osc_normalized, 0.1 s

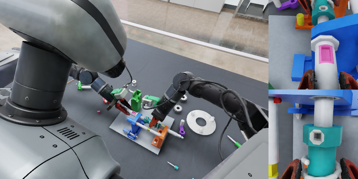R 335 -101 99, -39 26 -88, 92 2 -39, 32. L 332 21 97, -2 -88 -48, -100 1 2, 20. Camera 4 -197 696, 57 33 -76, 50 -87 0

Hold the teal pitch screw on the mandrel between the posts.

[-0.007, -0.002, 0.001, -0.008, 0.012, 0.003, 0.99, 0.000, 0.006, -0.005, 0.000, 0.000, 0.000, 1.00]
